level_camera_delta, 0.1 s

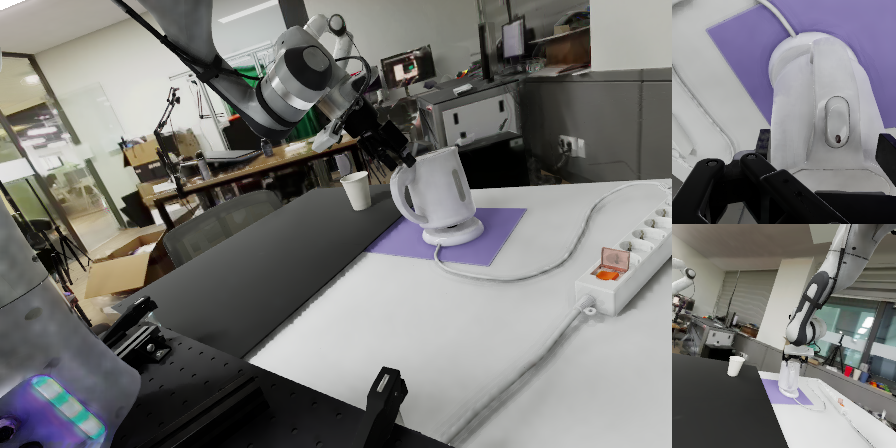R 95 189 746, 47 88 -2, -36 22 91, 79. Camera 379, -10 35 93, 96 28 0

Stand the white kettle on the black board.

R501516503504500501501
